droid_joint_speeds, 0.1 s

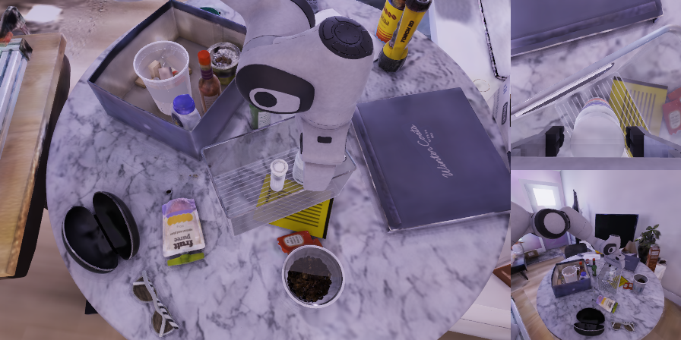R joints -2 57 -10 -76 11 132 40, 724 -113 98, -1 0 -100, -17 -99 0, 60. Camera 593 -433 670, 3 45 -89, 100 -7 0

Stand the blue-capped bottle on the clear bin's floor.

[0.00, -0.03, 0.00, -0.01, -0.01, -0.02, 0.01, 0.20]
